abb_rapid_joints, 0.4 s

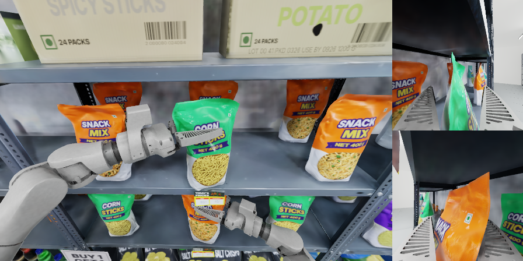R joints -49 -20 -22 -57 28 41 54, 505 0 -174, 51 86 8, 86 -51 1, 109. L joints 57 40 -10 -139 -56 31 -35, 463 -8 213, 41 -91 8, -91 -41 1, 111. Base. Camera 57 24 420, 87 0 -50, -1 -100 -2
T_ROB_R: MoveAbsJ [-49.3,-20.0,-22.2,-56.6,28.3,41.2,54.1], vmax, fine, tool0;
T_ROB_R: g_MoveTo 108.6;
T_ROB_L: MoveAbsJ [57.2,40.1,-10.1,-139.1,-55.7,30.7,-35.0], vmax, fine, tool0;
T_ROB_L: g_MoveTo 110.7;
Set_base [0.0,0.0,0.0];

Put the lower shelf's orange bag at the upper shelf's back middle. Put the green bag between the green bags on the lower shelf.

T_ROB_R: MoveAbsJ [-51.7,-19.8,-23.0,-60.8,25.8,39.9,50.4], vmax, fine, tool0;
T_ROB_R: g_MoveTo 86.4;
T_ROB_L: MoveAbsJ [56.1,39.9,-8.7,-139.9,-55.7,31.8,-33.2], vmax, fine, tool0;
T_ROB_L: g_MoveTo 94.3;
Set_base [-0.2,0.0,0.0];
